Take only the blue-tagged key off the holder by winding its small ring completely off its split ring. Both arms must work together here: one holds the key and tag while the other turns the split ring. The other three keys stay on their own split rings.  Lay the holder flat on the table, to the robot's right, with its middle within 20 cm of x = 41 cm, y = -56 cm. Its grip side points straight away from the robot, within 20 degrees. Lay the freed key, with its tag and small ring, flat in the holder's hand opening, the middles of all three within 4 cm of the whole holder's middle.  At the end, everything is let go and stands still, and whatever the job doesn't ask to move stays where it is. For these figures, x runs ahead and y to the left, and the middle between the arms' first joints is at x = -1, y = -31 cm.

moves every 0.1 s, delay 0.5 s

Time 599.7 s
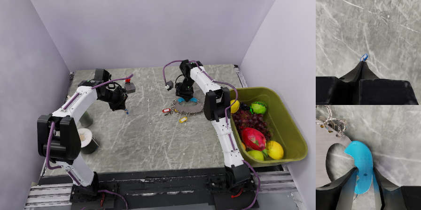C556 R536719411476597498498502600028 L453687376558577527543499410002

R478500496
R478501495
R478501494498499502490
R480501493497499502490
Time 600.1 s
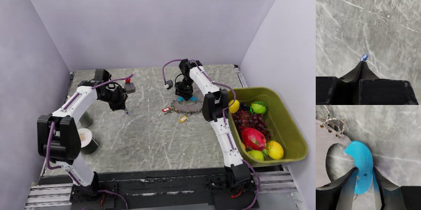C556 R536719413477597499499501600028 L453687376558577527543499410002

R482501492497499502490
R482501492497500502490
R482501492497500502490
R484501492496500502490
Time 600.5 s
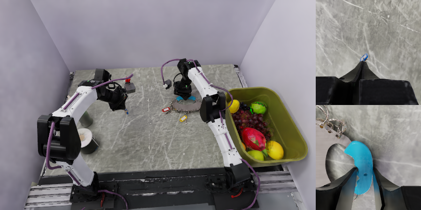C556 R534719414477597500499499600028 L453687376558577527543499410002

R486501492496500502490
R488501493496500502490
R489501493496500502490
R490501493496499502490
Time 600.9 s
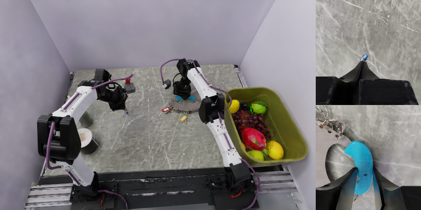C556 R533719414478597501498499600028 L453687376558577527543499410002

R492501493496499502490
R494501495497499502490
R497501496497500501490
R498501496497500501490
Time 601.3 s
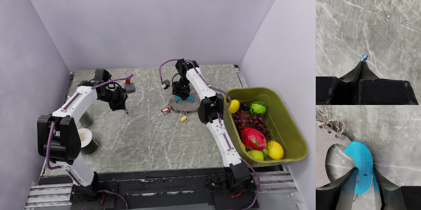C556 R531719414477597501499499600028 L453687376558577527543499410002

R498501496497500501490
R499501497497500501490
R498501497497500501490
R498501497
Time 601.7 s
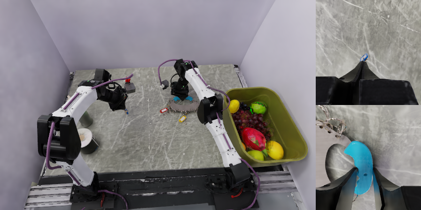C556 R529719414476597501498499600028 L453687376558577527543499410002

R498501497
R498501496498500501519
R498500496498500501519
R498500496498500501518
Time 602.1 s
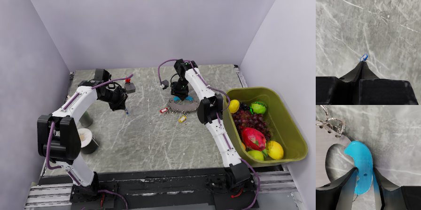C556 R529719414476597501498499600028 L453687376558577527543499410002

hold
R500501502
R500501502
R500501502
R500501502
R500501502
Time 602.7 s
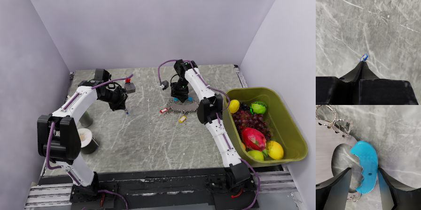C556 R529719412476597498499502600045 L453687376558577527543499410002

R500501502
R500497502
R500494502
R500485501
R500475499
R501465496501501502500
R502455493502503502500
R508443486500507502500
R511445487504508501500
R517436482506511502500
R519441485508511502500
R523437482512515503500 L503500501
R518429500522518506500 L505501501
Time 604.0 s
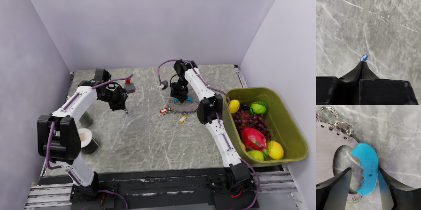C556 R528718410474596495500505600045 L453687376558577527543499410002

R519437504521520506500 L506500502
R524444498516522506500 L511501505501501499499
R527448493514523505500 L516501507
R527451489512522504500 L518502510501500498499
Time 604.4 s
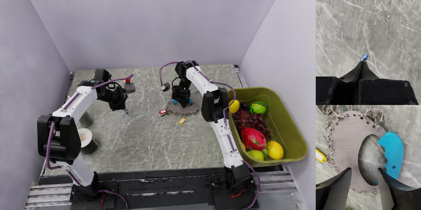C556 R531711396474596486507516598045 L453687376558577527543499410002

R527447486513523504500 L527502515502501497499
R526445485514524505500 L534504520502501496499
R523453490512520504500 L530502521503500497499
R523456490513521503500 L535500523504500496499
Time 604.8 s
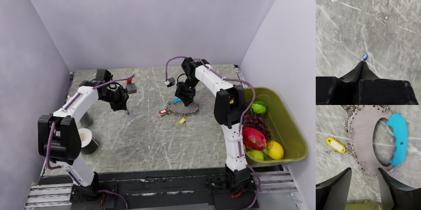C556 R534700391467594499523509597045 L456686375559577526542499409002

R522459490513522503500 L537498524504500495499
R522467488511521502500 L534498525504499496499
R523463489513523502500 L538500526504500496499
R523462491515525501500 L541501525504500495499
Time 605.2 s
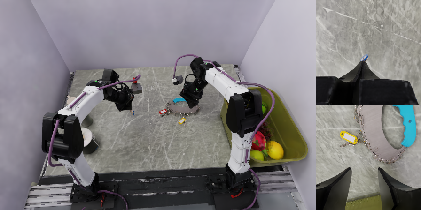C556 R539690383463592508540508591045 L464688377561576523539497408002

R522468493514523500500 L536500524504500496499
R524467492514524499500 L538500525504499495499
R524467493515526499500 L540499525504499495499
R524472494514524498500 L536498524504499496499
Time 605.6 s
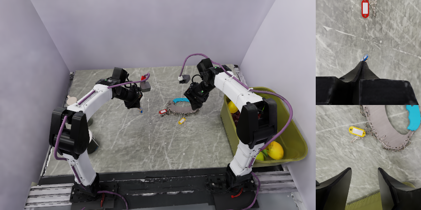C556 R541684377461590517554508584045 L474689380564574523537497407002

R524470492514525499500 L540500525505500496499
R524468492515526499500 L542500525504500495499
R523472493514524498500 L536500524504499496499
R523471491514526498500 L538501524504499496499
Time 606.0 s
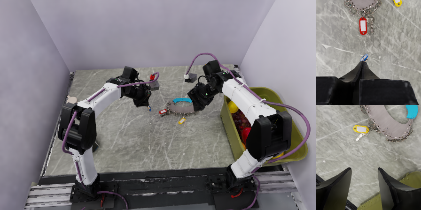C556 R543679371461588527567507574045 L485690385567571522534497406002

R523470490515527499500 L539502523504499496499
R523471487515529499500 L544501526505499495499
R525470486515530500500 L546504525505500496499
R524472492514526499500 L542506523504499497499
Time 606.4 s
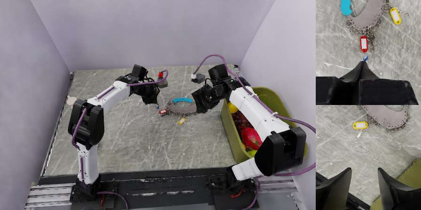C556 R547673365466585540581505558045 L498691389570568521531497405002

R523478496512522498500 L537506522504498497499
R521485500509517497500 L531507519503497498499
R520490501507513496500 L527508518503496499499
R519490503507510495500 L526508518503496500499
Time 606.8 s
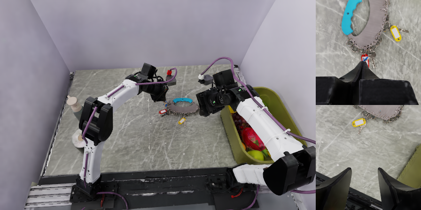C556 R549668359472581551591505542045 L510692394573565520528497404002

R518490503507509495500 L524508516503496500499
R518489503508508495500 L517508513503496500499
R518489503508507495500 L513509511502496501499
R516490503507506495500 L511508512502496501499
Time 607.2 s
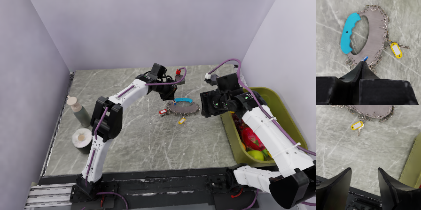C556 R550666358475580555594506533045 L519694396575564519527497404002

R513492504506505496500 L512507514502496501499
R508497504503504497500 L509508511501496501499
R505500504502502498500 L508509509501497502499
R502500504 L508509508501497502499
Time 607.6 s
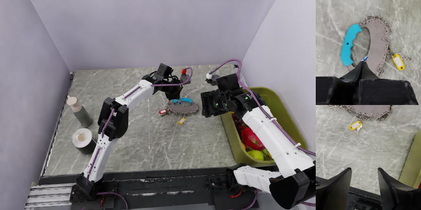C556 R552665357478579558595504530045 L525695398575563520527498404002

R500500503 L509508509502497501499
R499498503 L508508508501497501499
R499499502 L506508508501497501499
L504506509502496501499
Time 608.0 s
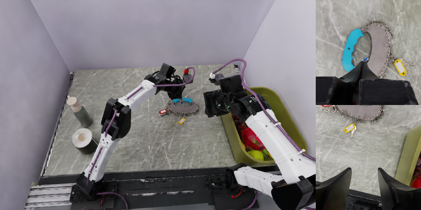C556 R555663358483577561596500527045 L528696399575563520528498404002

L502506509502496501499
L502506508502497501499
L502506508502497501499
L502505508502497501499
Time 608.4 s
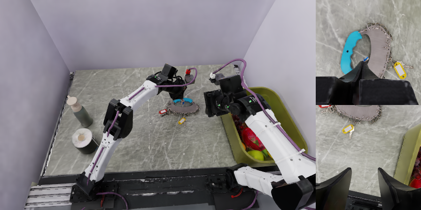C556 R555663358483577562596500527045 L530697400575563520527498404002

L502504507502497501499
L502502506
L502499505
L502496504
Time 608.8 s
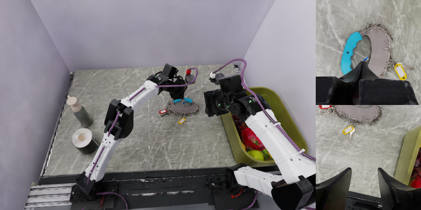C556 R555663359483576562596500527045 L530697400575563521528498404002

L502496503
L501498502
hold
hold
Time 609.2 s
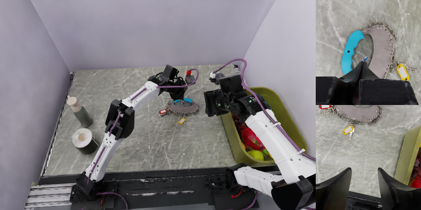C556 R555663359483576562596500527045 L530699401573565523530499405002

hold
hold
L503501499499501500499
L506502499499502499499
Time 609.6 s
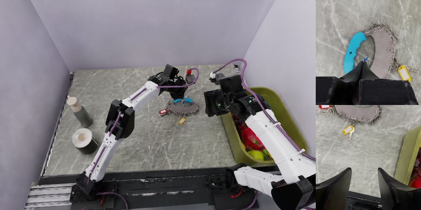C556 R555663359483576562596500527045 L530698402573564524531500405002

L512504499499504499499
L516509495498505500499
L518513493497507500499
L517516488496507501499
L510518486495507502499
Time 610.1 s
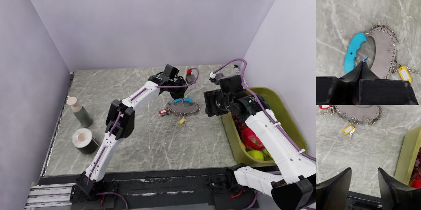C556 R555663358483576562596500527045 L532697403574562525531502405002

L503519487495505503499
L495518488495504503499
L490516490496504502499
L486515491497504501499
